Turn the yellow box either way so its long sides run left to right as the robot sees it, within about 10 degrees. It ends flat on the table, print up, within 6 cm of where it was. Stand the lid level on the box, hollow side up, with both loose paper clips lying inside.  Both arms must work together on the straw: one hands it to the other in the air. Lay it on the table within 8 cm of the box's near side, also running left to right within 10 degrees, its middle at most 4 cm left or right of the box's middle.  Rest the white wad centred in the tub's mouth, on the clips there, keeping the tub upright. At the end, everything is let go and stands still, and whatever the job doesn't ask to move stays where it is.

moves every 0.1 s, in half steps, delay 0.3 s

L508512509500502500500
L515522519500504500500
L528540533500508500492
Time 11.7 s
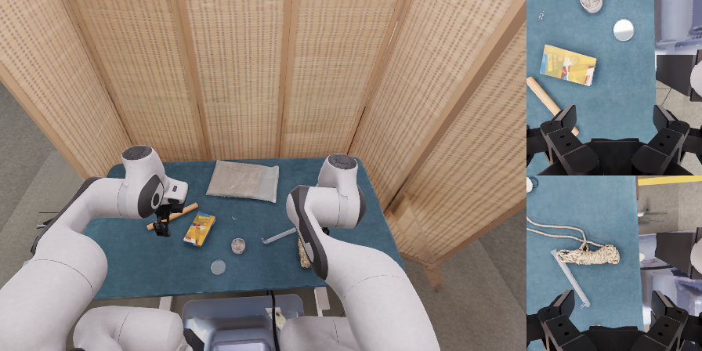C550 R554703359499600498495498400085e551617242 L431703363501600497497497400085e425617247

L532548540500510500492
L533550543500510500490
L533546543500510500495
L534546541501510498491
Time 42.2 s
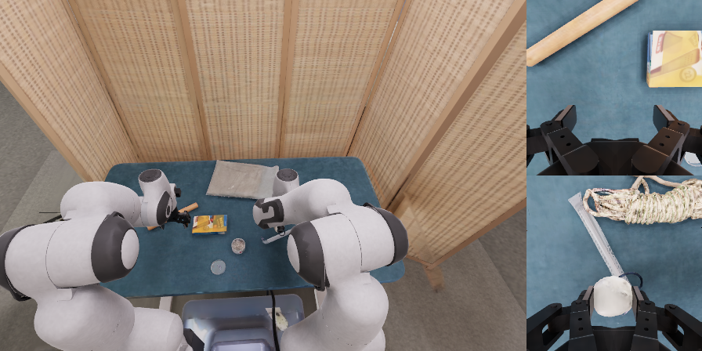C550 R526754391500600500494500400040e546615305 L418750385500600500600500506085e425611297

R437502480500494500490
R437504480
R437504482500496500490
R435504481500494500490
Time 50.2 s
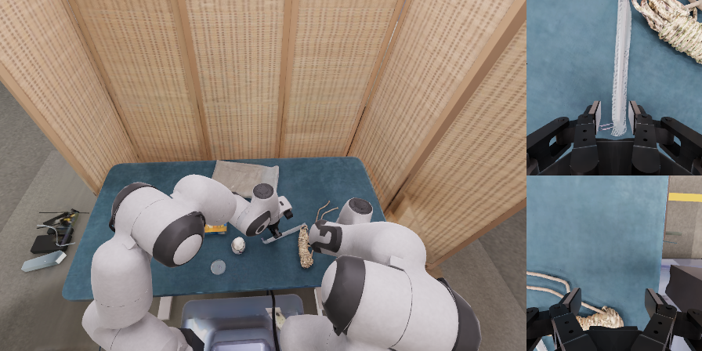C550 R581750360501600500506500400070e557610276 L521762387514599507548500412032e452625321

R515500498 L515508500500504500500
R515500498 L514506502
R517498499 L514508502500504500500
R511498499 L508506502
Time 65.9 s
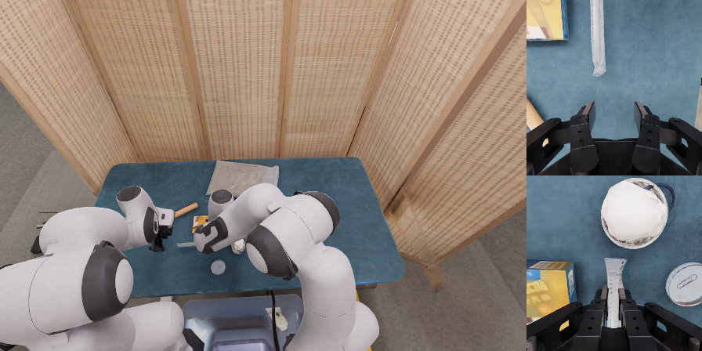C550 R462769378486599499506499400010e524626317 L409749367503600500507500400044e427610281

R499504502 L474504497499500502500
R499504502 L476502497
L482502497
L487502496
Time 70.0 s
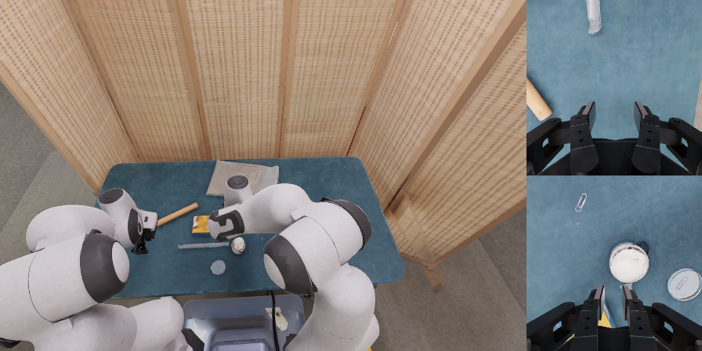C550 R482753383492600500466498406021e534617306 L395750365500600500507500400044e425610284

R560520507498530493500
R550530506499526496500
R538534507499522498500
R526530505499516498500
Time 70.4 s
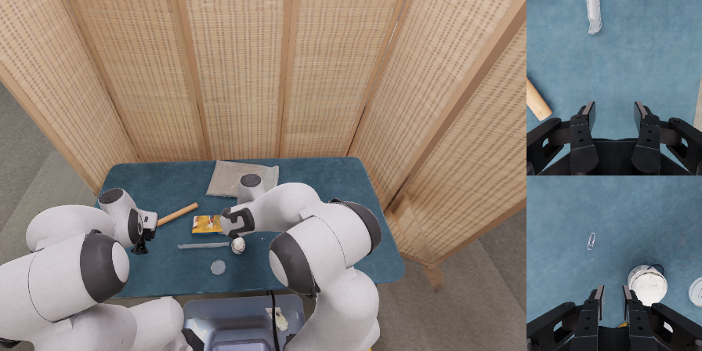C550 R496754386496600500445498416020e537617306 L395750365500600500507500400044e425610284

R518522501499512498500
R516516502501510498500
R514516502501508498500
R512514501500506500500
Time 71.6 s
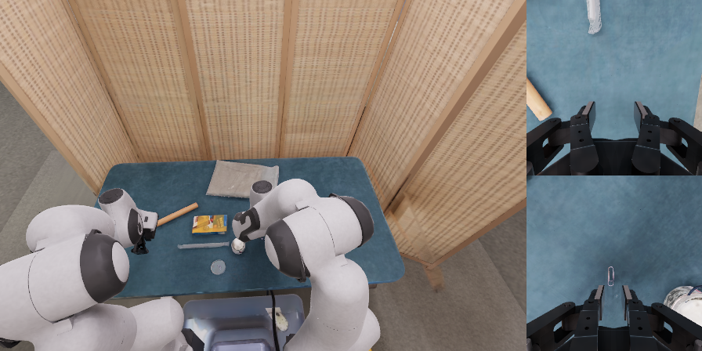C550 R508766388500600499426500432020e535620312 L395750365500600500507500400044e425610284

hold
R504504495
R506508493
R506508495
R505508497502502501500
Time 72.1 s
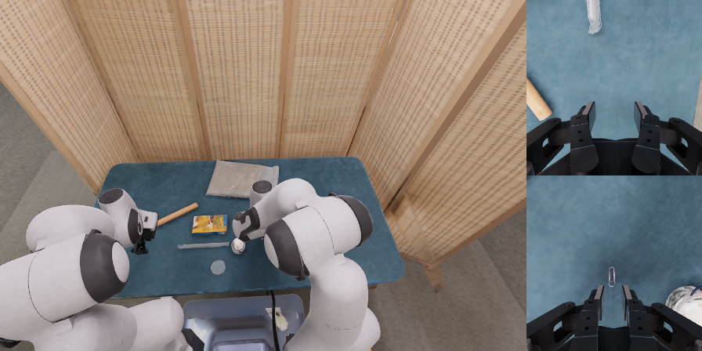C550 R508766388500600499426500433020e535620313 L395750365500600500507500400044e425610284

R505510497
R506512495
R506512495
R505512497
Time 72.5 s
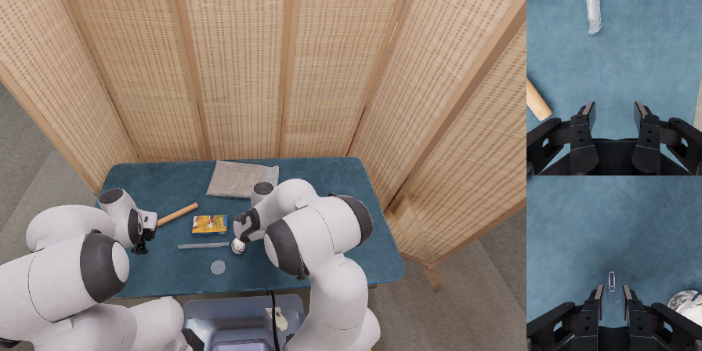C550 R509768387500600499426500433020e535621313 L395750365500600500507500400044e425610284

R505510497
R504510499
R502510499
R501510498
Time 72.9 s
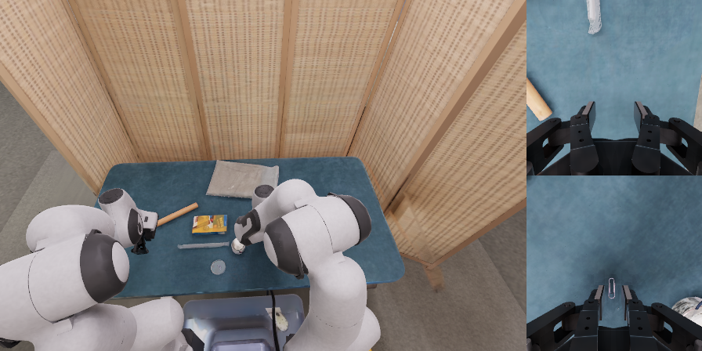C550 R510770386500600499425500433020e535621314 L395750365500600500507500400044e425610284

R501510498
R500508500
R500506500
R499506502
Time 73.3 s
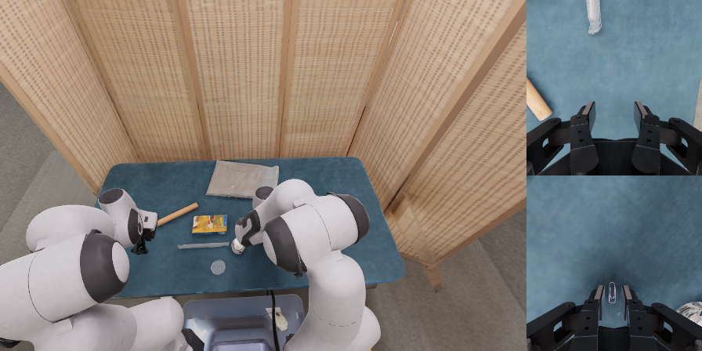C550 R510771385500600499425500433020e534622315 L395750365500600500507500400044e425610284

R499506502
R499508502
R501508502
R499508502
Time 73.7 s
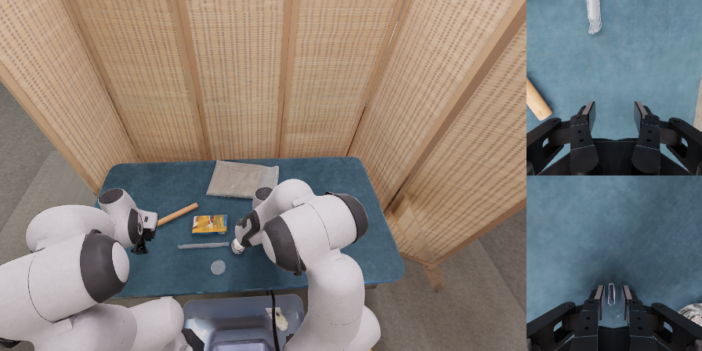C550 R510772385500600499425500433020e534622316 L395750365500600500507500400044e425610284

R499510502
R500500500
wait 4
R500502500
R500502500500500500480
R500502500500500500480
R502502501500500500484
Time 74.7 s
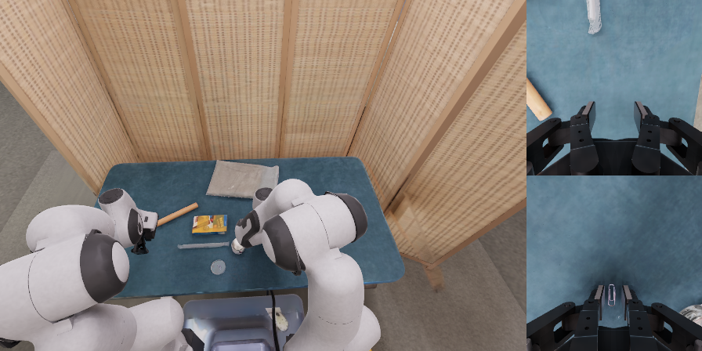C550 R510773385500600499425500433020e534622316 L395750365500600500507500400044e425610284

R504502501500500500493
R502502501500500500494
R500502500500500500494
hold
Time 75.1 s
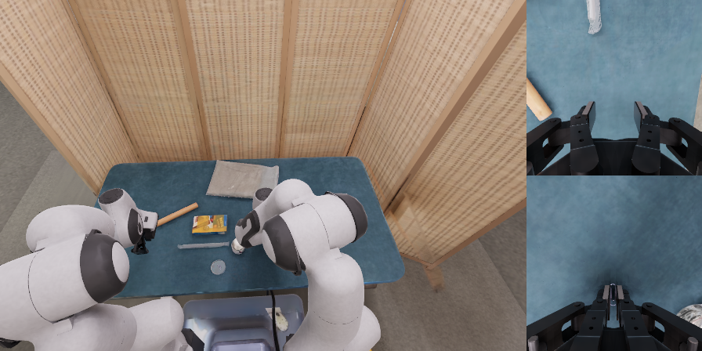C550 R510773385500600500425500433006e534622316 L395750365500600500507500400044e425610284

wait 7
R497488497
R495472496
R481452486
R469440477
R463442469
R465444471
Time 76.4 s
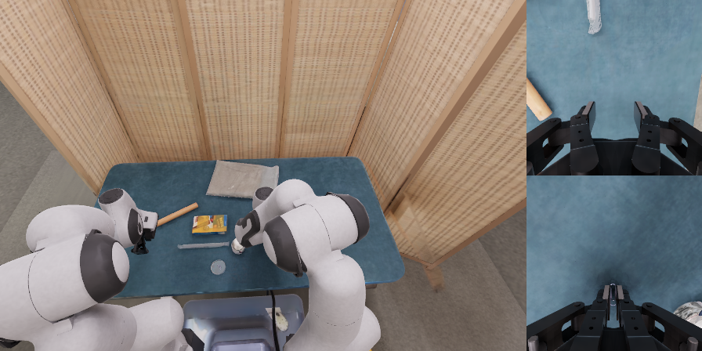C550 R510770385500600500425500433006e535621314 L395750365500600500507500400044e425610284

R467450472
R461452470
R452466463
R449476460
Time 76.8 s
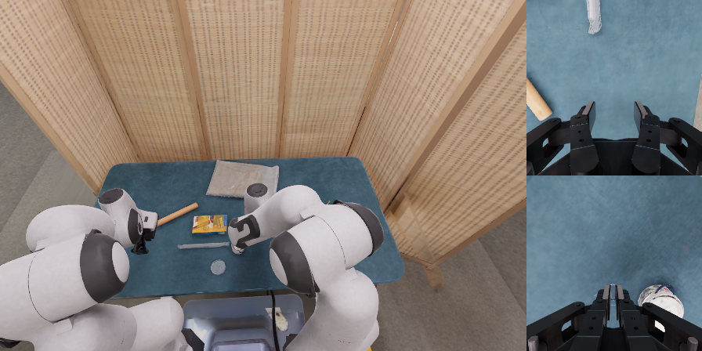C550 R502759380500600500425500433006e537616304 L395750365500600500507500400044e425610284

R448490458
R447496460
R446500462
R446502462
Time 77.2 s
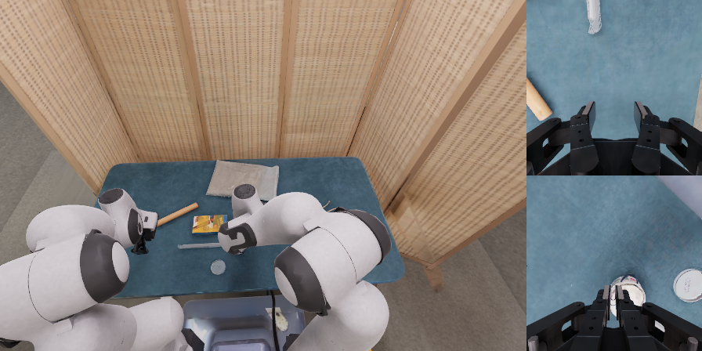C550 R492753372500600499425499433006e538614298 L395750365500600500507500400044e425610284

R448514462
R450524465
R453532470
R454534472
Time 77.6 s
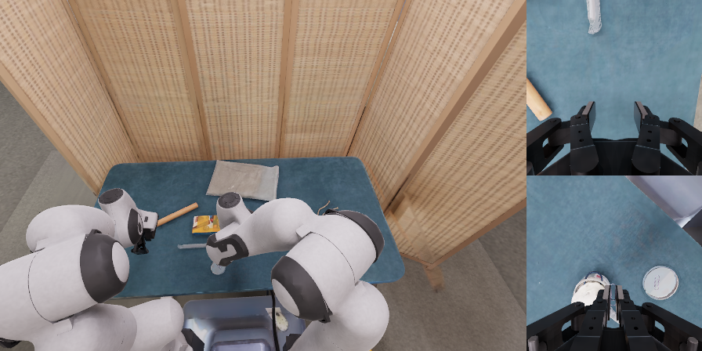C550 R481754364500600499425499433006e536614297 L395750365500600500507500400044e425610284

R457534475
R465530477
R473522484
R480516490
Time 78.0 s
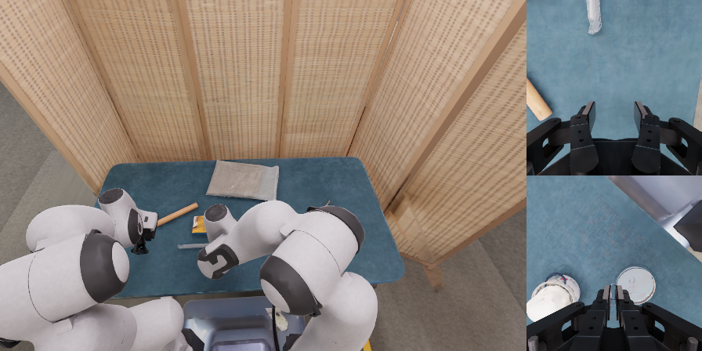C550 R471761357500600499425499433006e530616300 L395750365500600500507500400044e425610284

R483514493
R485514494
R487510494
R489506495
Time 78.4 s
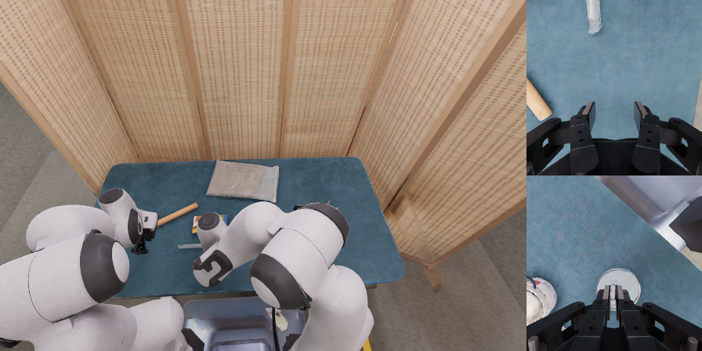C550 R466766353500600499425500433006e525619302 L395750365500600500507500400044e425610284

R491504495
R494506498
R496510501
R496510501
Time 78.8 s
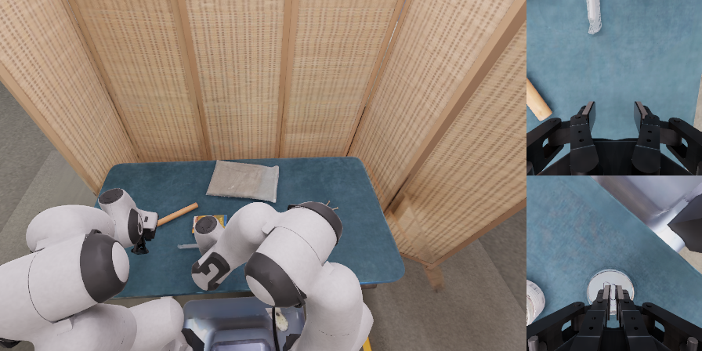C550 R464769352500600499425500433006e523620304 L395750365500600500507500400044e425610284

R498504501
hold
R498496501
R498496501
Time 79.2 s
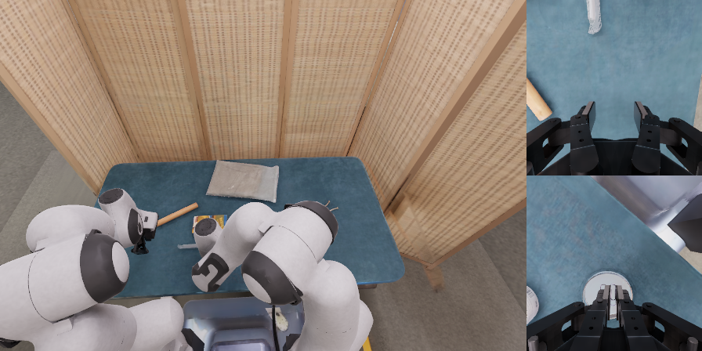C550 R464771352500600499425499433006e522621305 L395750365500600500507500400044e425610284

R498496501
hold
hold
hold
hold
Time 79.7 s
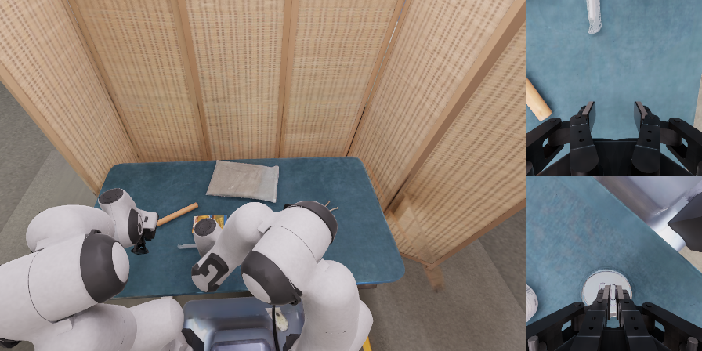C550 R463771352500600500425500433006e521621305 L395750365500600500507500400044e425610284

hold
R502500501500500500514
R500500500500500500512
R501500498500500500511
hold
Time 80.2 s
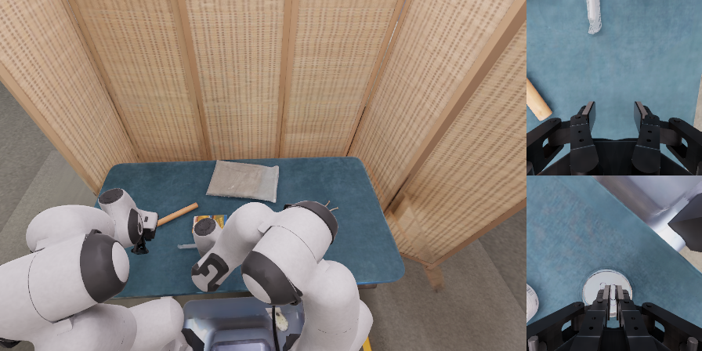C550 R463771352500600500425500433007e521621305 L395750365500600500507500400044e425610284

R500490500
R500482500
R500484506500498500540
R501494511500496500540
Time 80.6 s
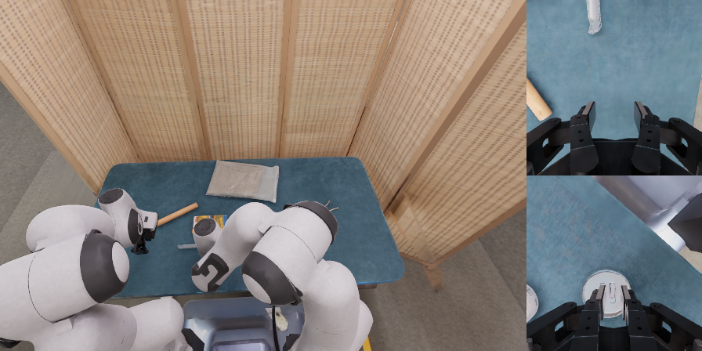C550 R463770352500600500425500433018e522621305 L395750365500600500507500400044e425610284

R500500515500496500540
R498500514500496500540
R496506507500498500540
R497512503500498500531
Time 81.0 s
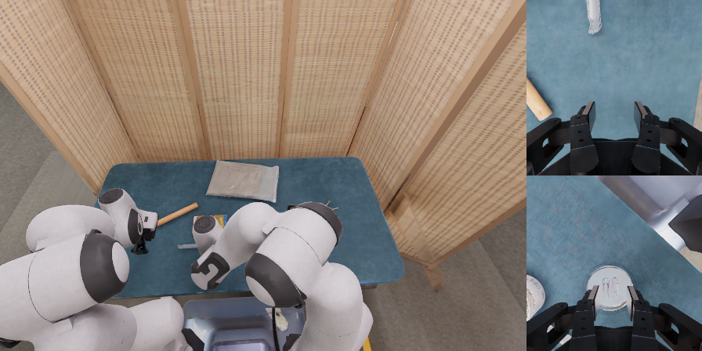C550 R464768353500600500427500432036e523620304 L395750365500600500507500400044e425610284

R499510502500498500522
R499504504500500500513
hold
hold
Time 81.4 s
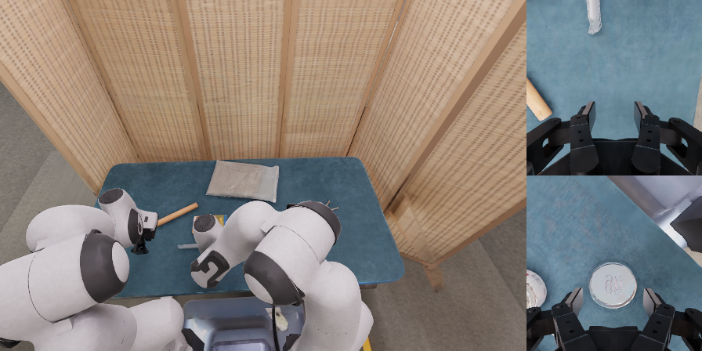C550 R463769354500600500428500431072e522621305 L395750365500600500507500400044e425610284

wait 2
R501508498
R501514496
R503518497
R503514497
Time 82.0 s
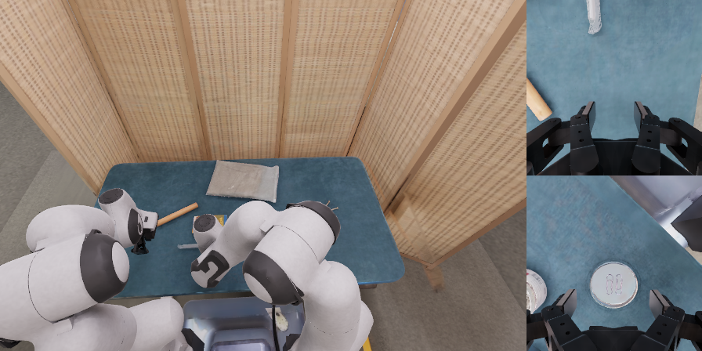C550 R463769355501600500428500431080e522621305 L395750365500600500507500400044e425610284

R503512497
R502512499
R500512500
R500508500
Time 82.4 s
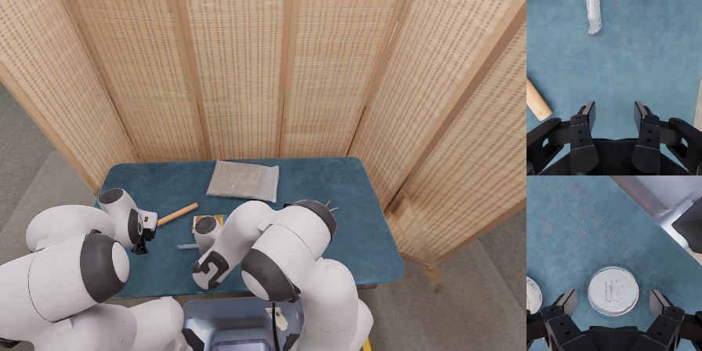C550 R464772354501600500428500431080e521622306 L395750365500600500507500400044e425610284

hold
hold
hold
R499500502500500500460
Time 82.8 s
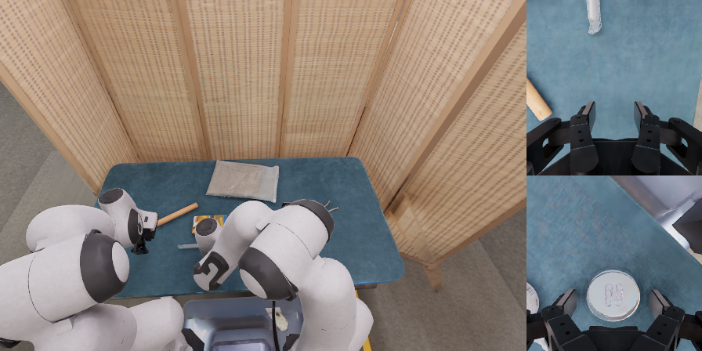C550 R464773354500600500428500431080e520623307 L395750365500600500507500400044e425610284

R500500500500500500460
R500500500500500500460
R500500500500500500460
R500500500500500500460
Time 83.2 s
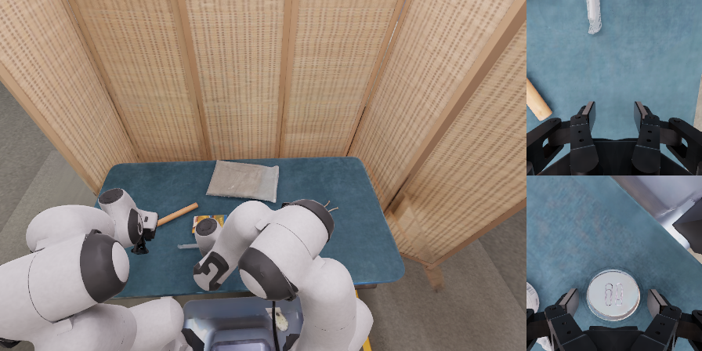C550 R464773354500600500428500431071e520623307 L395750365500600500507500400044e425610284

R500502500500500500460
R499488502500498500460
R498474506500498500460
R492462527500486500490
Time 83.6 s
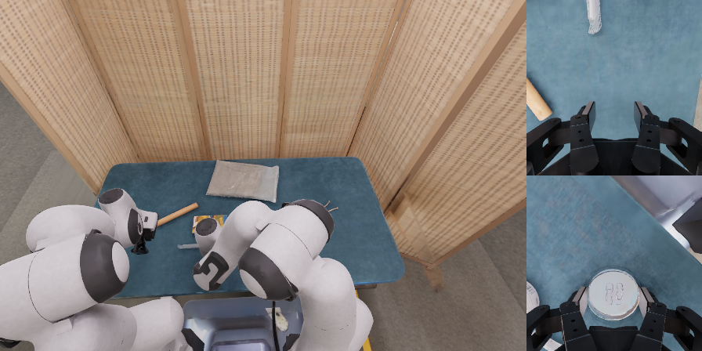C550 R464773354500600500428500431056e520622307 L395750365500600500507500400044e425610284

R487460544498474499490
R483468558498472499490
R482472555498474499490
R481476553499472502490
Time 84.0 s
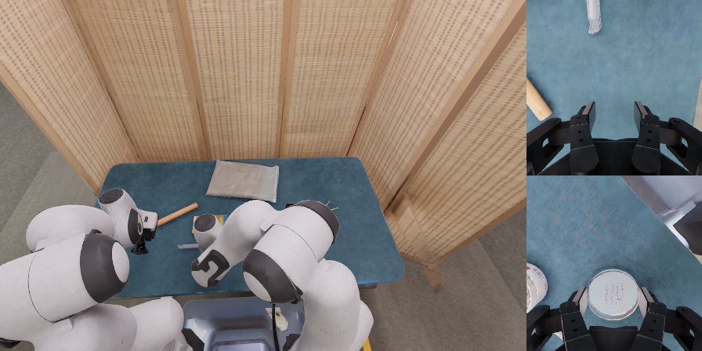C550 R463768357500600501433501426056e522621306 L395750365500600500507500400044e425610284

R480478555500470500490
R483484560498470499490
R480486561498472499490
R478490560498472499490
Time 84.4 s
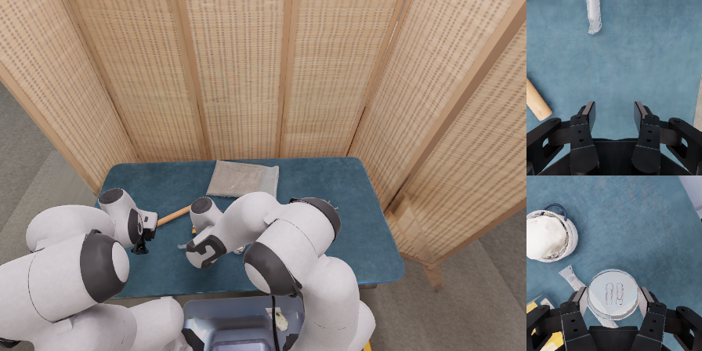C550 R459763369500600501450501413056e523622309 L395750365500600500507500400044e425610284

R480494561500472500490
R479498558498472499490
R478500560498470499490
R482502557498474499490
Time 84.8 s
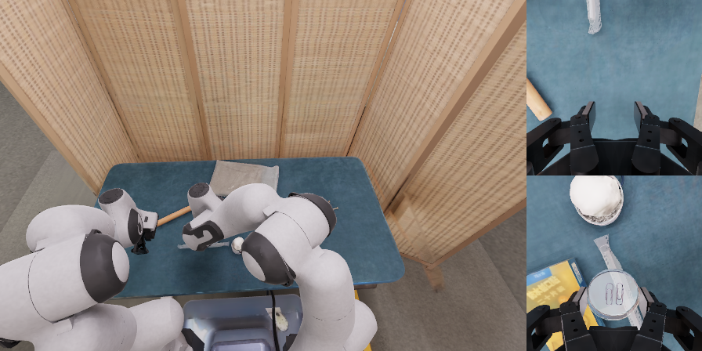C550 R456760381501600500470501405056e522626315 L395750365500600500507500400044e425610284

R482502549499478502490
R488504534499482502490
R490506526500486500490
R493510519500490500490
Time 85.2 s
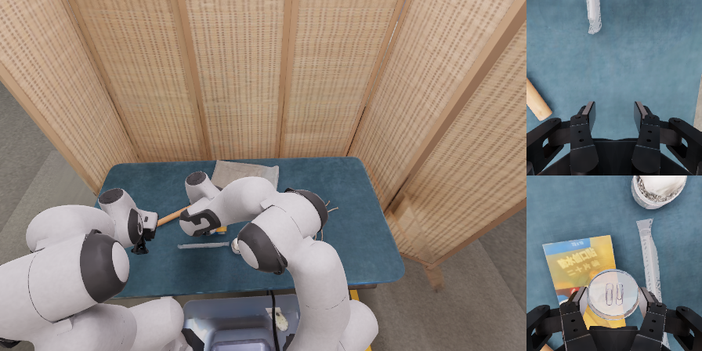C550 R452761393501600500490500401056e519632322 L395750365500600500507500400044e425610284

R491510516500492500490
R496508513500492500490
R496504513500494500490
R497502510
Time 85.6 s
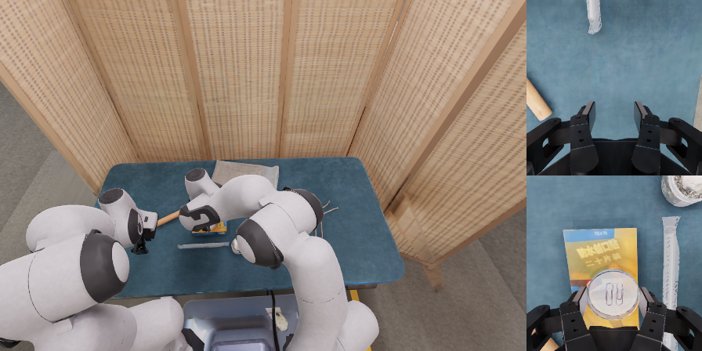C550 R450763398500600500499500400056e518636326 L395750365500600500507500400044e425610284

R496506505498496501490
R498508501
R500508500
R498502501
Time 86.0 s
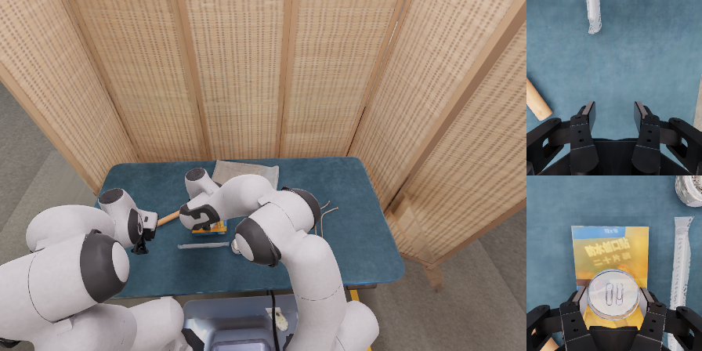C550 R450765401501600500503500400056e517638328 L395750365500600500507500400044e425610284

hold
hold
hold
hold
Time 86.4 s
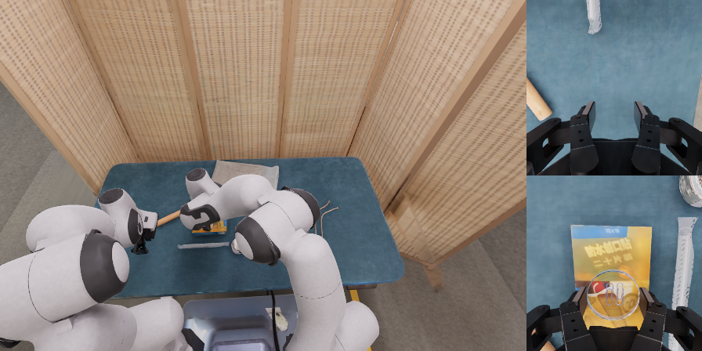C550 R450766401500600500504500400056e517639329 L395750365500600500507500400044e425610284

R500498500500500500520
R500500500500500500520
R500500500500500500520
R500500500500500500513
R500482500
R500464500
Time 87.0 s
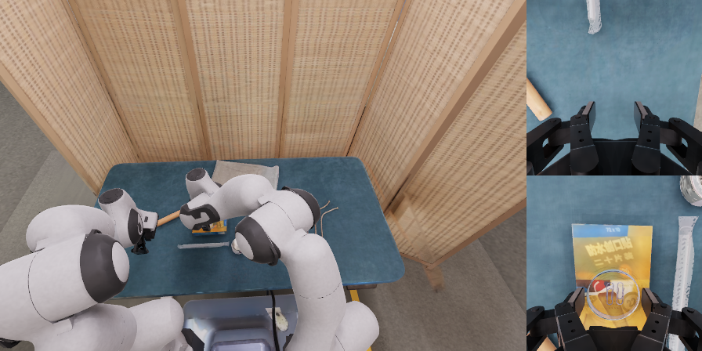C550 R449766401500600500504500400068e518639328 L395750365500600500507500400044e425610284

R501440498
R503430497
R503432497500500500507
R503438497500500500507
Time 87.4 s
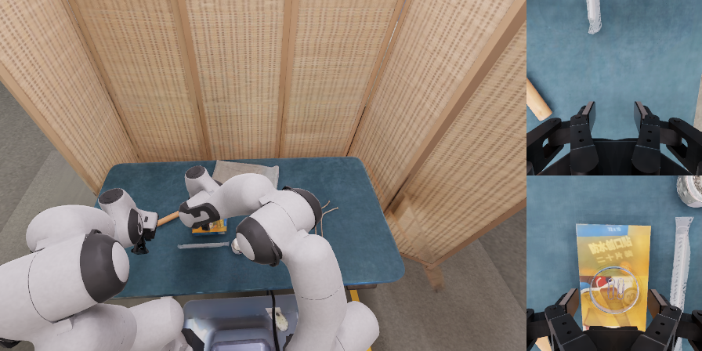C550 R449761401500600500504500400076e518637327 L395750365500600500507500400044e425610284

R501458496500500500506
R501474498
R502492501
R502498501
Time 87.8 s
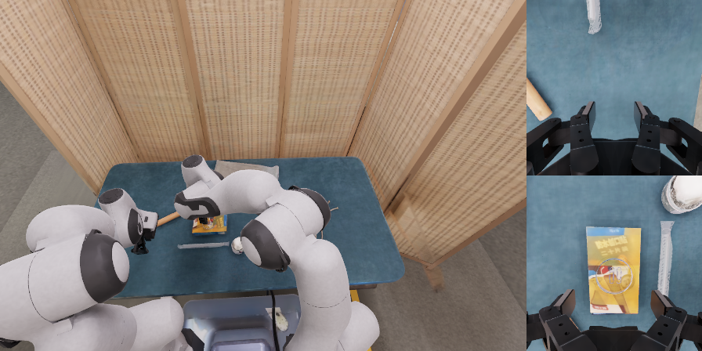C550 R449748401500600500504500400084e521631323 L395750365500600500507500400044e425610284

hold
hold
hold
hold
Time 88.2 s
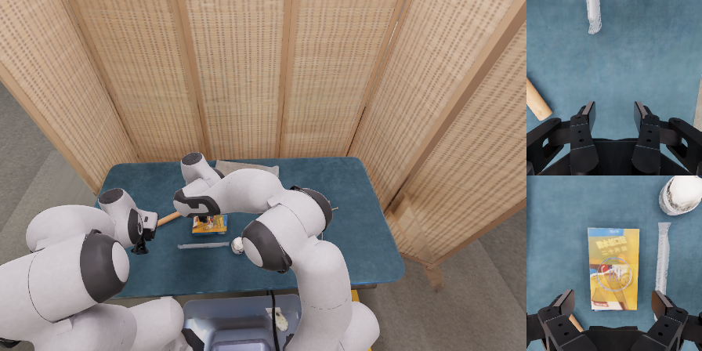C550 R449746401500600500504500400085e522630322 L395750365500600500507500400044e425610284

hold
hold
hold
hold
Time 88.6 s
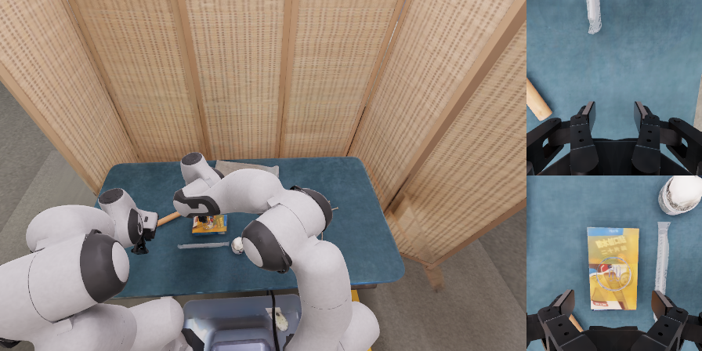C550 R449746401500600500504500400085e522630322 L395750365500600500507500400044e425610284

hold
hold
hold
hold
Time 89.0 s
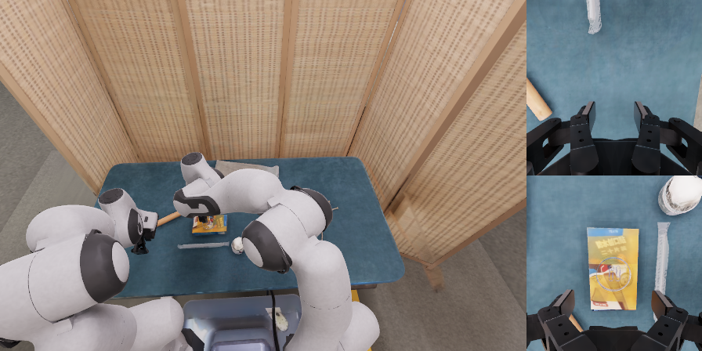C550 R449746401500600500504500400085e522630322 L395750365500600500507500400044e425610284

hold
hold
